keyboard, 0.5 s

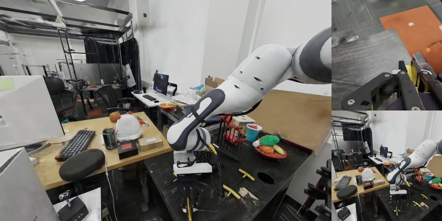R 91 523 276, 5 70 -71, -100 -3 -10, 13. Camera 569, 0 36 93, 100 -1 0

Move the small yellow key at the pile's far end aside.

> f10 x13
